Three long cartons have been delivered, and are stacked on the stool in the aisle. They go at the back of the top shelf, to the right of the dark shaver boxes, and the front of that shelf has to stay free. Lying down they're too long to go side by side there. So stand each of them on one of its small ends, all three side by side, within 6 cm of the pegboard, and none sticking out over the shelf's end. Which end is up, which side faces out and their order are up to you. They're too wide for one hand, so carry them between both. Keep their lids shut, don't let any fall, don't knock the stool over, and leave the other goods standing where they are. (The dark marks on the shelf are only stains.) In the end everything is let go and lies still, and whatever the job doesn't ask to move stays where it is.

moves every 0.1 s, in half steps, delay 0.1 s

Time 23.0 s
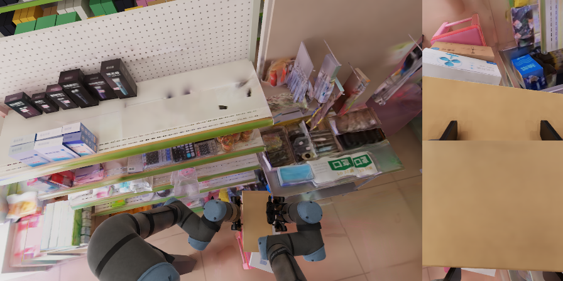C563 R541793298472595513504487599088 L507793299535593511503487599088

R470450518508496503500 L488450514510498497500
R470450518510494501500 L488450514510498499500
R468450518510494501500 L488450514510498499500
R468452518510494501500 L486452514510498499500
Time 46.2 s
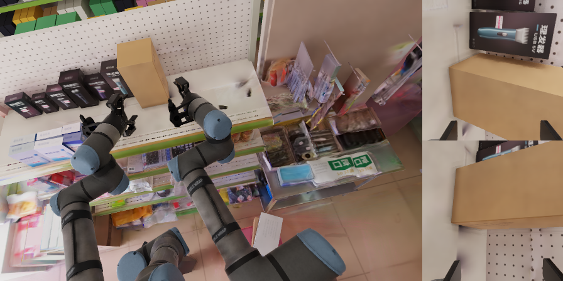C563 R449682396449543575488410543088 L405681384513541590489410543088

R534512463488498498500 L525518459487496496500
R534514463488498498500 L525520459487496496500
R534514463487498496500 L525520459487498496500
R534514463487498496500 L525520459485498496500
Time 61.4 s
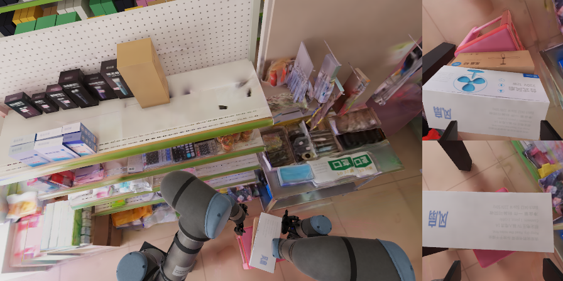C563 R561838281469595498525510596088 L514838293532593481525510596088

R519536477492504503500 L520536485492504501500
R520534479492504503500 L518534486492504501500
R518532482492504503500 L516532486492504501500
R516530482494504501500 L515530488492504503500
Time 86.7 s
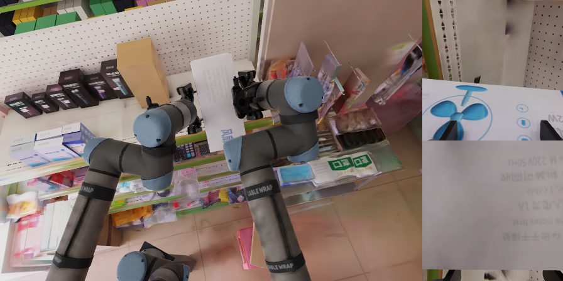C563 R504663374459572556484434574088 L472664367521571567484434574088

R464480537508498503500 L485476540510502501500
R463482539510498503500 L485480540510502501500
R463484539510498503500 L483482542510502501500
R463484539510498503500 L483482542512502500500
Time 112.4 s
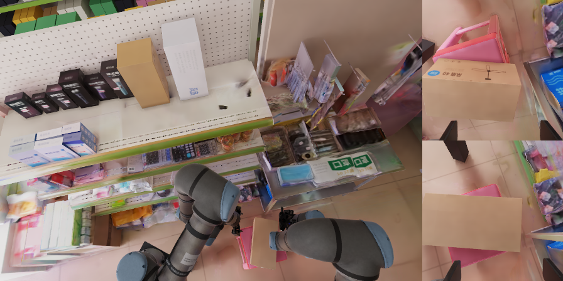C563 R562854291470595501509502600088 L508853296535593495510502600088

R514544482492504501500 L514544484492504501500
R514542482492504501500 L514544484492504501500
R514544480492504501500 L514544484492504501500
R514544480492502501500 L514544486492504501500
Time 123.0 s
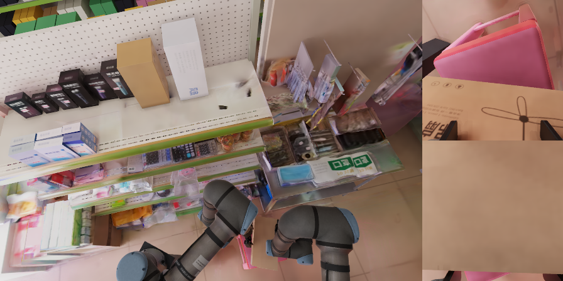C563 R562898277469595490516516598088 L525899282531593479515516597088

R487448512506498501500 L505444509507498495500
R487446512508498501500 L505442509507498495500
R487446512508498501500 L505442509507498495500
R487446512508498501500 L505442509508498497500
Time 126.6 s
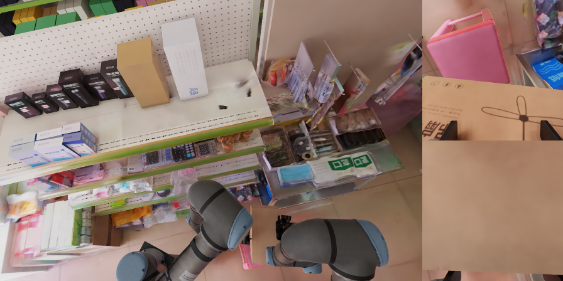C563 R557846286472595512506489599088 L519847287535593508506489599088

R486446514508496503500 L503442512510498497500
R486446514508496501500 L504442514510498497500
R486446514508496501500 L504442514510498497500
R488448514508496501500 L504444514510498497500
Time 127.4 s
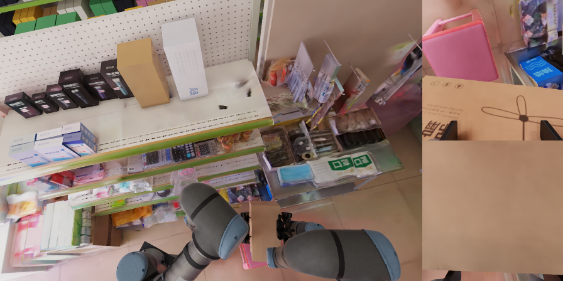C563 R556835289472594518504482598088 L518835290535592515504483598088

R486446514508496503500 L504444514510498497500
R486446514508496501500 L504444514510498497500
R488446514508496501500 L504444514510498497500
R488448516508496501500 L504444514510496497500
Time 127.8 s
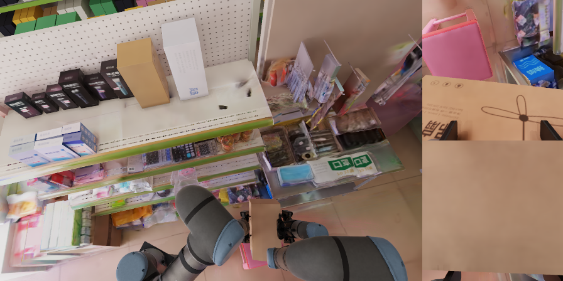C563 R555829290472594521503478598088 L518829291535592519503479598088

R488448516510496503500 L504442514512496497500
R488448516510496503500 L504442514512496497500
R488448516510494503500 L504442514512498497500
R486448516508494503500 L504444514510498497500
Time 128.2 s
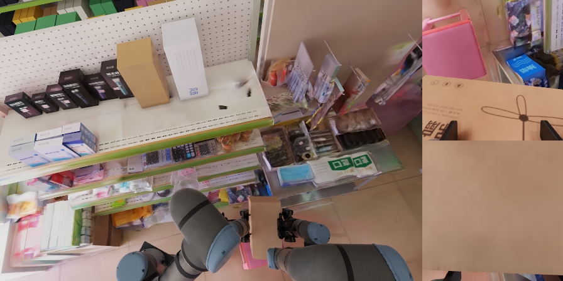C563 R555823292472593525502475597088 L517823292535591523501475597088

R488448516508494503500 L504444516510498497500
R488448516508496503500 L504446516510498497500
R486448516508496503500 L504444516510498497500
R486448516508496503500 L504444516510496499500
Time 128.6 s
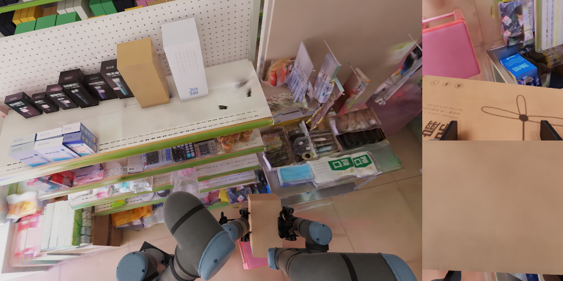C563 R555817294471592527500471596088 L517818294535590526500472596088

R486448516508496501500 L504444516510496499500
R486448516508496501500 L504444516510496499500
R488448516508496501500 L504444516510496497500
R488448516508496503500 L504444514510498497500
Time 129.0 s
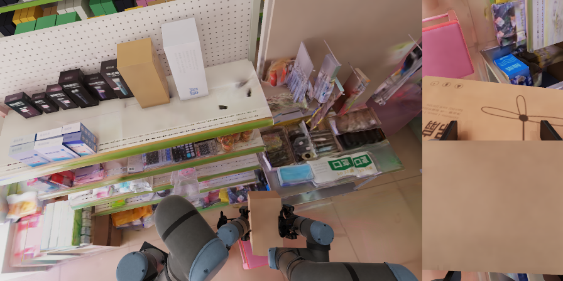C563 R554812296471591530499468595088 L517812295534589530499468595088

R488448516508494503500 L504444514510498497500
R488448516508494503500 L504444516510498497500
R486448516508494503500 L504444516510498497500
R488448516508496503500 L504444516510498497500
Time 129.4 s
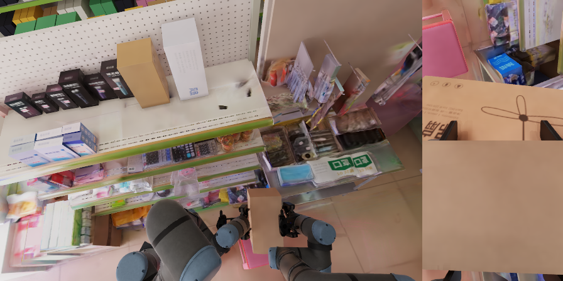C563 R554806298471590533498465594088 L516807297534588533498465594088

R486448516508496503500 L504444516510498497500
R486448518508496503500 L504444516510496497500
R486448518508496503500 L504444518510496499500
R486450518508494503500 L504444516510496499500
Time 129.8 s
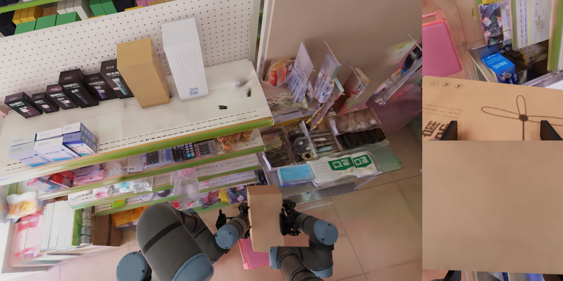C563 R553800300470589536497462592088 L516801298533587537497462592088

R488450518508494503500 L504444518508498499500
R488448518508494503500 L504444518508498497500
R488448518508496503500 L504444518508498497500
R488448518508496503500 L504442518510498497500
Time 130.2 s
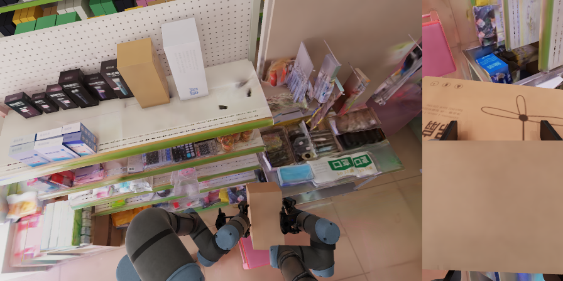C563 R553795302469587538495459591088 L515796300532586540496459591088

R488448518508496503500 L505442520510498497500
R488448520508496503500 L505442520510498497500
R488448520508494501500 L505442520510498497500
R488448518508494501500 L504444518510496499500
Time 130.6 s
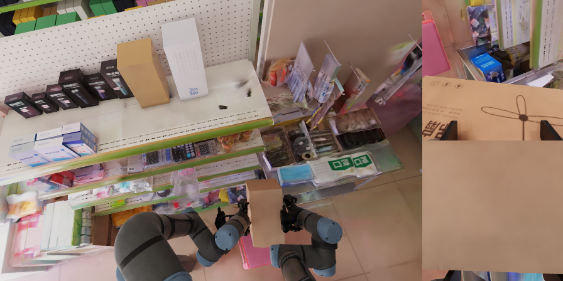C563 R552789304469586540495456590088 L515790302532585543495456590088

R488448518508494501500 L504444518510496499500
R488450518508496503500 L504444518508496499500
R488450518508496503500 L504444518508498497500
R488450518506496503500 L504444518508498497500
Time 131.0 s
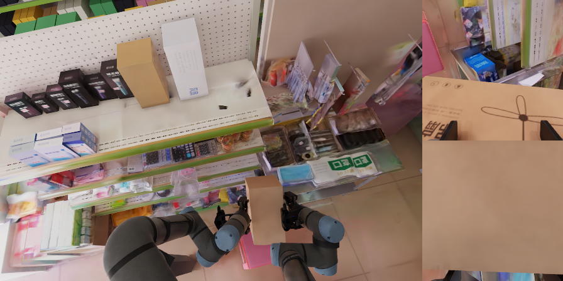C563 R552784307468585543493453588088 L515784303531583546494453588088

R488448520506496503500 L505442520508498497500
R488448520506494503500 L505442520508498497500
R488448520506494503500 L505442520510498499500
R488448518508494503500 L505444520510498499500
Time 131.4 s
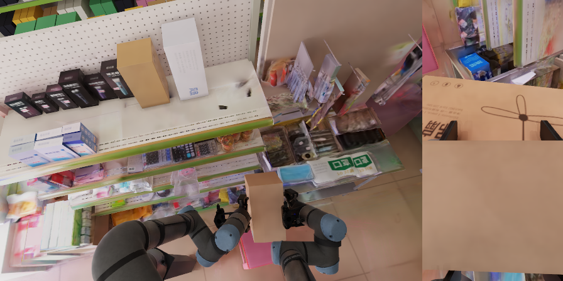C563 R552778309468583545493451587088 L514779305530582548493451587088

R486448518508496503500 L505444520510498499500
R486448518506496503500 L504444518508498497500
R486448518506496503500 L504444518508498497500
R486448518506496503500 L504442518508498497500
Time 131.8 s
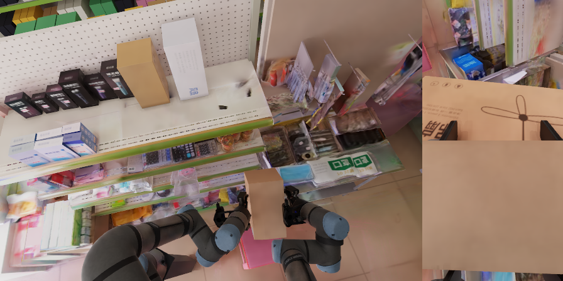C563 R551773311467582547492448585088 L514773307529581551492448585088

R486448518506494503500 L503442520508498497500
R486448520506494503500 L503442520508498499500
R486448520506494503500 L503444520508498499500
R486448518506494501500 L503444520508498499500
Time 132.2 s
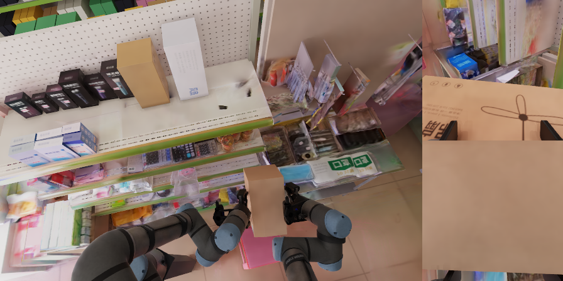C563 R551767314466581548491446584088 L514768309529579554491446584088

R486448518506496501500 L503444520508498497500
R486448518506496501500 L503444520506498497500
R486448518506496503500 L503444520506498497500
R486450520506496503500 L503444520506498497500
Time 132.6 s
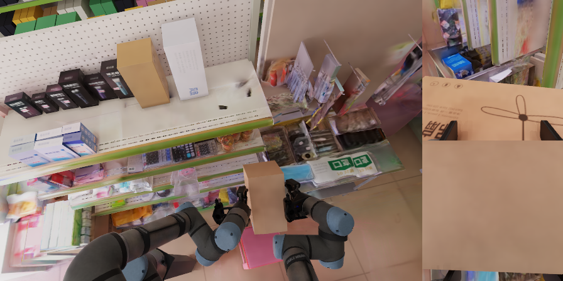C563 R551762316465580550490444582088 L513762311528578556491444582088

R486448520506494503500 L503444520506498497500
R486448520506494503500 L503444520508498499500
R486448518506494503500 L503444520508498499500
R486448518506496503500 L503444520508498499500
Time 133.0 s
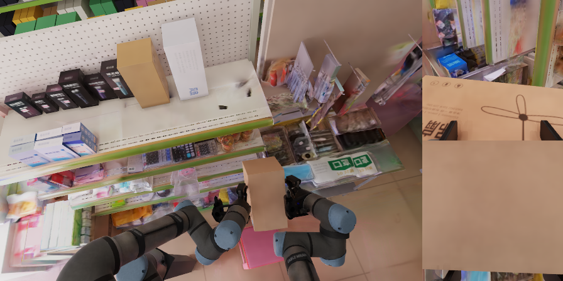C563 R550756319464578551489442581088 L513757313527577558490443581088

R486450518504496501500 L503444520506498497500
R486450518504496501500 L503444520506498497500
R486450518504496501500 L503444520506498497500
R486448520504494503500 L503444520506498497500
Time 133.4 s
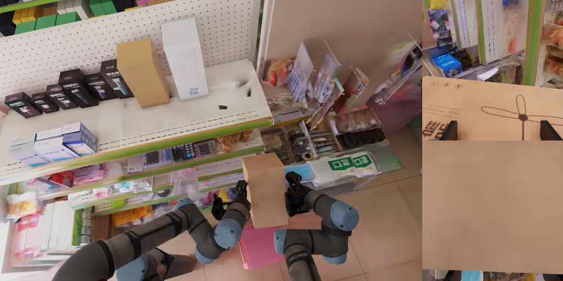C563 R550751321464577552489441580088 L513752315526576560489441580088

R486448520504494503500 L503444520506498499500
R484448520504494503500 L501444522506498499500
R486448518504496503500 L501444522506498499500
R486450518504496503500 L501444520506498497500
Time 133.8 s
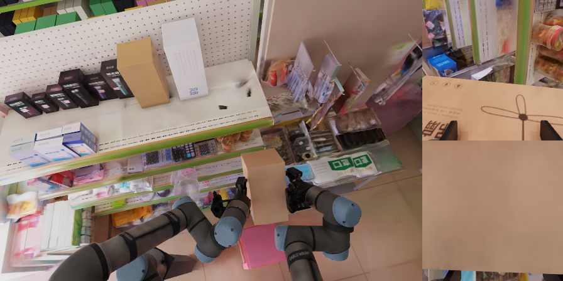C563 R549745324463576553488439579088 L512746317526575561489439579088

R486450518504496501500 L501444520506498497500
R484450518504496501500 L501444520
R484450520504496501500 L503444522
R484450520504496501500 L501444522504498498500
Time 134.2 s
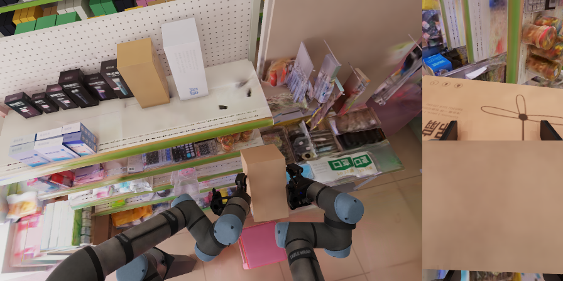C563 R549740326462575554488438578088 L512741320525574563488438578088

R486450520504496501500 L501444522
R486450520504496501500 L501444522506498497500
R484448520504496503500 L501444522
R484450518504496503500 L501446522
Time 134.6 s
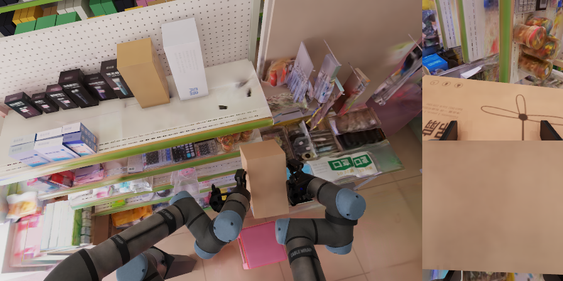C563 R548735329462574555487437577088 L511735322524573564487437577088

R484450518502496504500 L501446522504498499500
R484450518502494502500 L501446522
R484450520 L501444522
R484450520 L499444522504498498500
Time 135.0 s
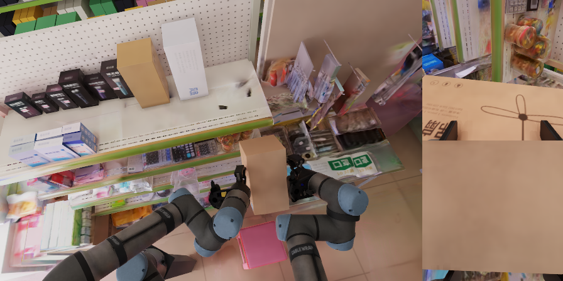C563 R548730331461574556487436576088 L511730324524573565487436576088

R482450520 L499444522
R482450520502496502500 L499444522
R484450520 L501446522
R484450520 L501446522504500498500
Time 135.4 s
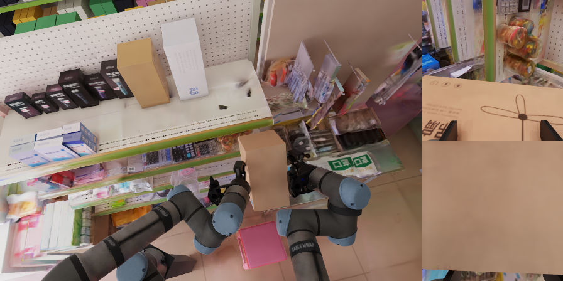C563 R547724334461573555486436575088 L510725327523572565486436576088

R484450520 L501446524
R484450520502496504500 L501446524
R484452520 L501446524
R484452520 L501448522502500498500
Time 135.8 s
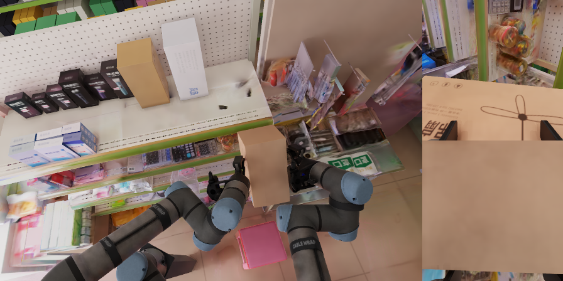C563 R547719337461573556486435575088 L510719330523572566486435575088

R482454520 L501448522
R483454522 L501448522
R483454522 L499448522502498498500
R483454522 L499448522
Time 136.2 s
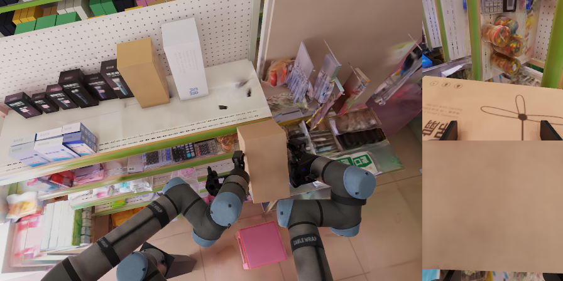C563 R546713340460572556486435574088 L509714332522571566486435575088

R483454522 L499448524
R483454522500496502500 L499448524
R483454522 L499448524
R483454522 L501448524
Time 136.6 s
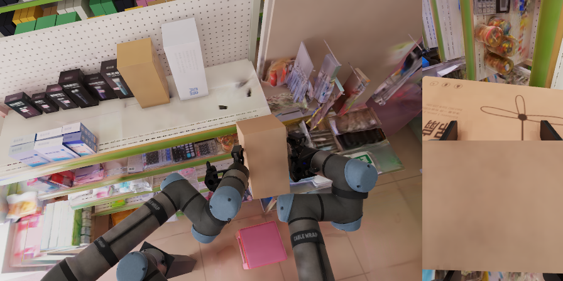C563 R545708343460572556486434574088 L509709335522571567485435574088

R483454522 L499448524
R483454522 L499448524
R483454522 L499448524
R483456522 L499450524
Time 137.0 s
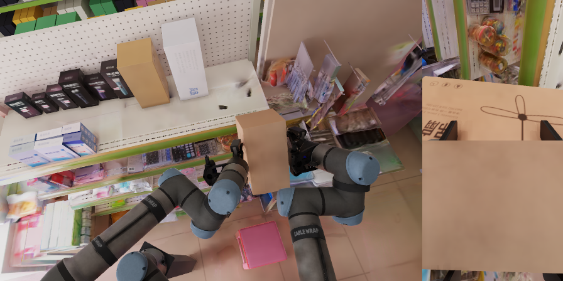C563 R545703346460572556485434574088 L508704338522571567485435574088

R483456522498496500500 L499450524
R483456524 L499450526
R483456524 L499450526
R481456525 L499450526
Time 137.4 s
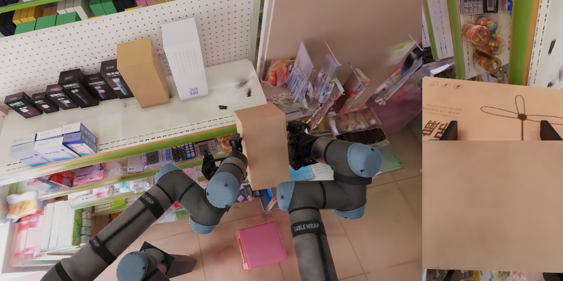C563 R544698349460573556485435574088 L507699341522571567485435574088

R481458525 L499450526
R481458525 L499450526
R481458525 L500452528500500498500
R483458524 L500452528
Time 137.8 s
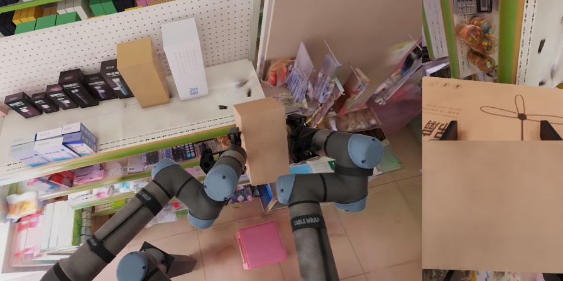C563 R543693352460573555485435574088 L507694344522571567485435574088

R483458524 L500452528
R483458526 L500452528
R481458527 L500454530
R481460527 L500454530
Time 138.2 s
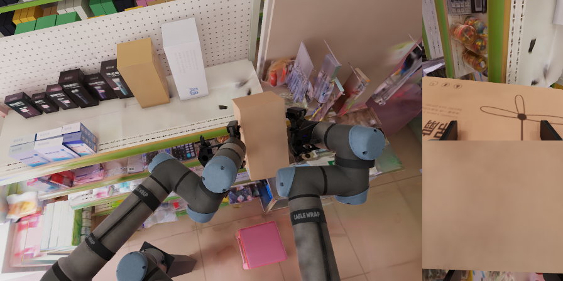C563 R543688355460573555485435574088 L506689348521572566485435575088

R481460527498498502500 L500454530
R481460527 L500454530
R481458527 L500454530499502496500
R481460527 L500454530
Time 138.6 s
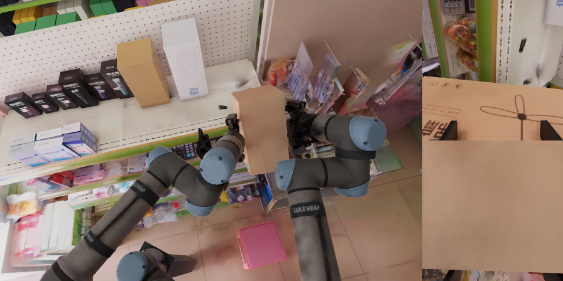C563 R542684359460573555485435575088 L505684351521572566485435575088

R479460527 L500456532
R479460529 L500456532
R479462529 L498456534
R480462531 L498456534
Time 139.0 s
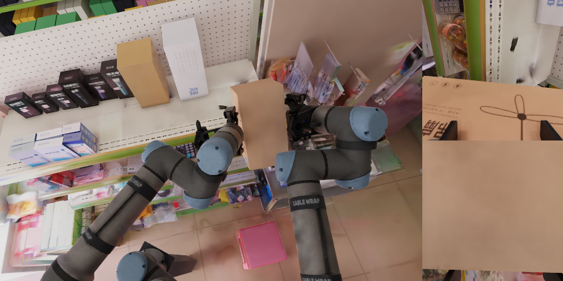C563 R541679363460573555485435575088 L504680355522572566485436575088

R480462531 L498456534
R480462531 L498458534
R480462531 L498458534
R479464529 L498458534
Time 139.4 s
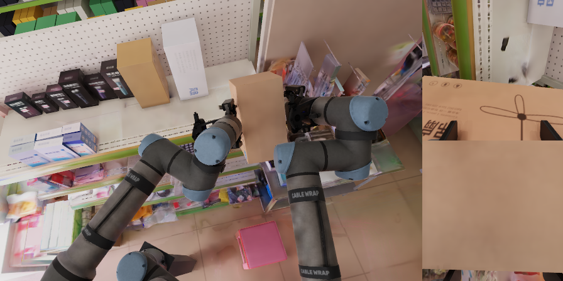C563 R540675367459573555485435575088 L503675359522572566485436575088

R478466531 L499460536
R478466533 L499462536504502499500
R478468533502498502500 L499462538
R476468535 L497462539
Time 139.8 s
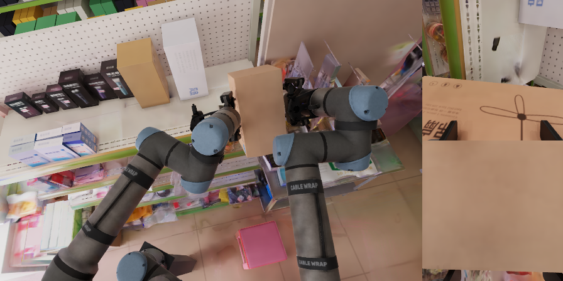C563 R539671371460573555485435575088 L502671363522572566485436575088

R476468535 L497464541
R476470535504498501500 L497464541504502499500
R476470535 L497464541
R476470535 L499464538506502499500
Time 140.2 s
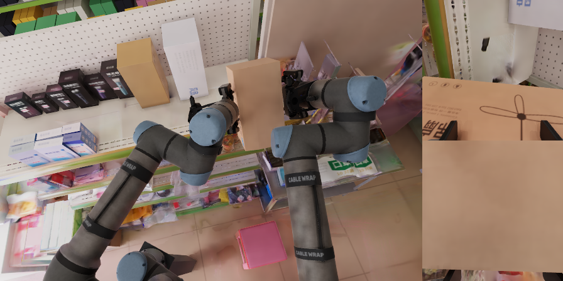C563 R538667376460572556485434574088 L501668368522571567485435574088

R477472537504498501500 L497468541506502499500
R477476537506498503500 L497470543508502499500
R475478540506498503500 L498472545508502499500
R475478540508498503500 L498474545510502499500
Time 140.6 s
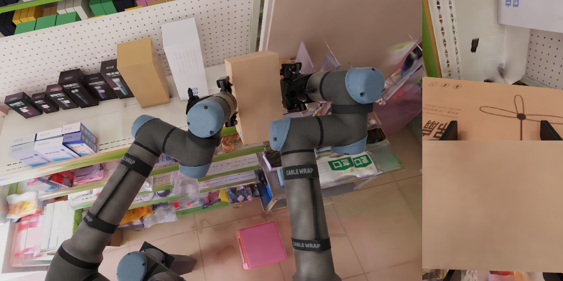C563 R537664380460571558485433573088 L500665373522570568486433573088

R473478542508498503500 L496474545510502499500
R473480542508498503500 L496474545510502499500
R473480542508498503500 L496474545510502499500
R473480542508498503500 L496476545510502499500
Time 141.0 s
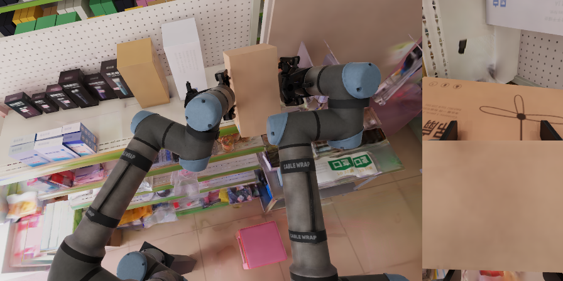C563 R536662386459569560486430570088 L499663378521568570486431571088

R473484542508498503500 L496480547512502500500
R471488544511498505500 L496484547512502500500
R471492544513498504500 L496486547514502500500
R469494544513498504500 L494488547514502500500
